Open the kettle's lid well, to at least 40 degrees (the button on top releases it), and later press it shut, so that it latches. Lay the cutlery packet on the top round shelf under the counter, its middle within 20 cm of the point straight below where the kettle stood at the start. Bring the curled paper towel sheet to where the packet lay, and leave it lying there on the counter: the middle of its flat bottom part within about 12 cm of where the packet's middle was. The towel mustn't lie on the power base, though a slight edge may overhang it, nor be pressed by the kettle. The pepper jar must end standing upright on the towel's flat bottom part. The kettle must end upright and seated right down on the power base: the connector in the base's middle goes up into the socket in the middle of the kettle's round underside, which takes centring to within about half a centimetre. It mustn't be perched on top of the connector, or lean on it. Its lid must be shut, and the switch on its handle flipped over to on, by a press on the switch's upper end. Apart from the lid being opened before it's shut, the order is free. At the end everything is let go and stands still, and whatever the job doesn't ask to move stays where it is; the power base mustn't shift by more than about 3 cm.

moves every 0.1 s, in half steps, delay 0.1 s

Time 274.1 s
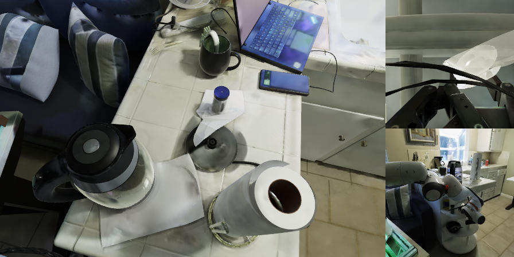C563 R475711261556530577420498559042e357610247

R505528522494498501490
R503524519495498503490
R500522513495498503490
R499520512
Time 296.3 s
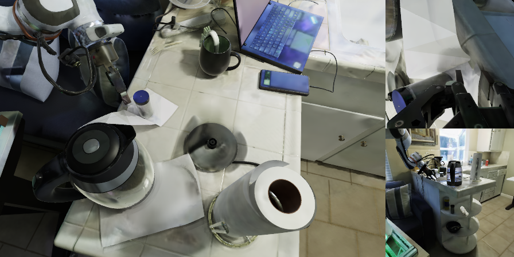C563 R450636341537571440463571560028e339535319

R496426527471484513500
R505400522462480514500
R514390506457478517510
R523388492455476518510
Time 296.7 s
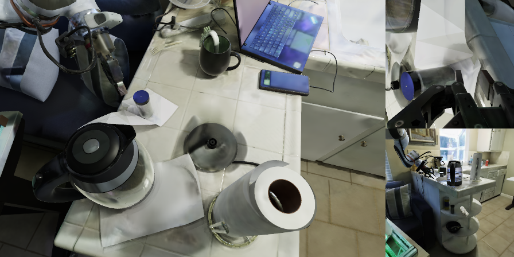C563 R448628345536566434452574548029e338536321

R525394480453476518514
R525400475453476518506
R522408470452476521511
R519412467452476521505
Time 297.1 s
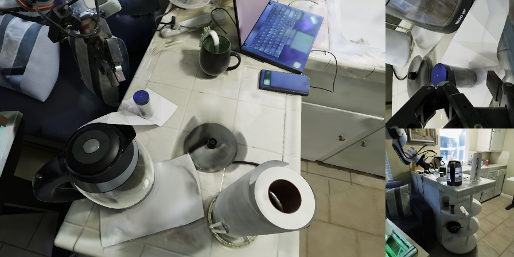C563 R449615343537556426438575525045e337536323

R511416462453476523508
R507418458455476522500
R500422450456476524500
R492422443457478525500
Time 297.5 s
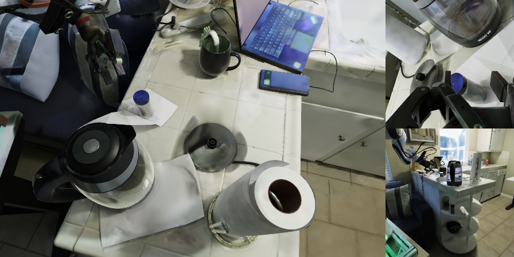C563 R451607339539545420426567502053e336536323

R480430434456478528500
R471436429456478528500
R463448422457480530500
R455456417458480532500
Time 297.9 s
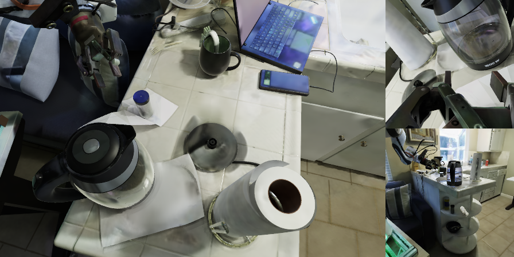C563 R449601332539536415416552483053e334533322

R450464411459482533500
R446468409462482534500
R444474405462482534500
R441478403463484536500
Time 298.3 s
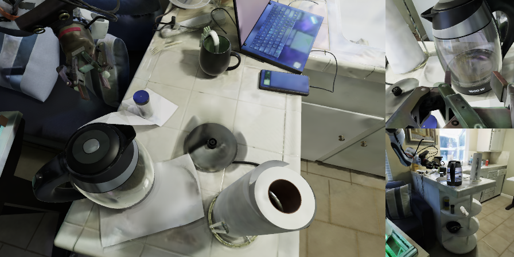C563 R443600321539528412409529469053e330529318

R440482401463484536500
R439486399463484536500
R455482424474486523500
R456484426474488523500
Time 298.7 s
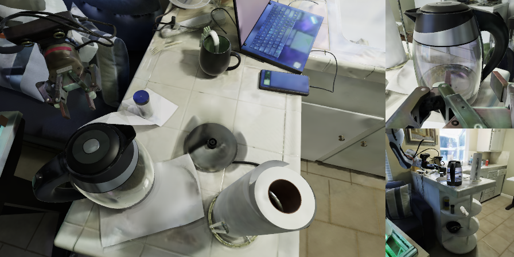C563 R436602309538520410408504462053e326525314

R455484424471486527500
R465482439479488520500
R464484433476488522500
R467482434476488522500
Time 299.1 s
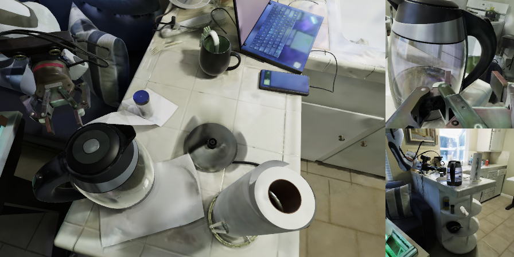C563 R430603300538515409409486460053e323522311

R471480443478488519500
R474478444478488519500
R478476451478486519500
R482474453480486518500
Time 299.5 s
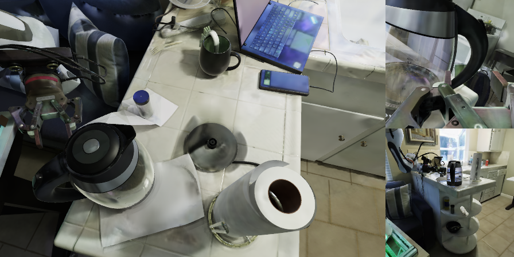C563 R426605293538510408413470460053e320521308

R483472459483488514500
R488464457477484517500
R493456454471482522500
R496458463477484517500
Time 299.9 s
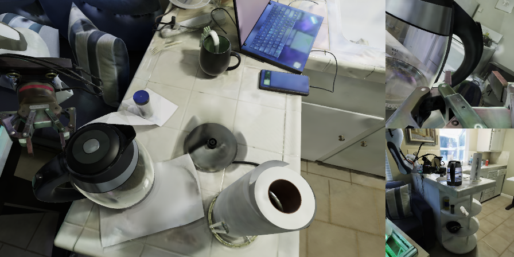C563 R425604288541504409419456461053e319520307

R495466473487488509500
R497470486495490503500
R499474494497490499500
R502476495498490496500
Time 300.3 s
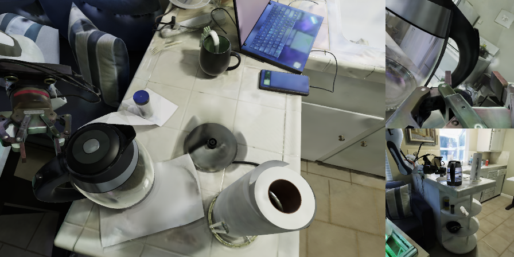C563 R424602284543501410423448463053e317519305

R502478495500492496500
R499482494501494497500
R499488494
R500496496
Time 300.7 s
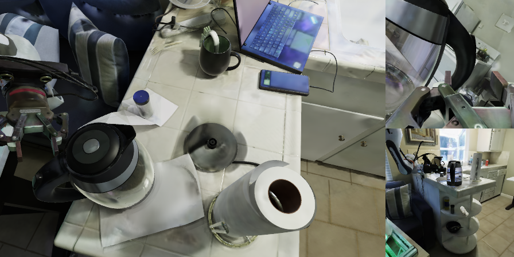C563 R424599284546499411424448462053e315518304

hold
R503506501
R504506503
R504504503
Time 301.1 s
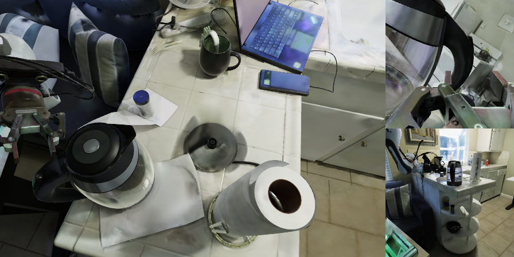C563 R424598283547500412424448460053e313517302

R504504503
R504504503
R504504503
R504504503
R504504503
R515504481
R526504459
R536502440
R539502429501500497500
